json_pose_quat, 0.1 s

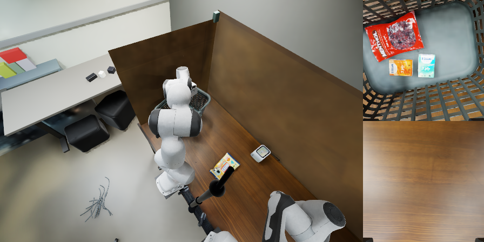R 333 -246 348, 1 -1 -100, 2 -100 1, 78. L 350 623 316, 1 -21 -98, 100 4 0, 67. Camera -80 52 1201, 29 43 -85, 83 -56 0
{"right": {"position": [0.333, -0.246, 0.348], "rotation": [0.004, 1.000, 0.010, 0.003], "gripper": 0.078}, "left": {"position": [0.350, 0.623, 0.316], "rotation": [0.077, 0.690, 0.716, -0.074], "gripper": 0.067}}

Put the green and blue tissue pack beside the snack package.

{"left": {"position": [0.357, 0.636, 0.268], "rotation": [0.077, 0.692, 0.714, -0.073], "gripper": 0.069}}
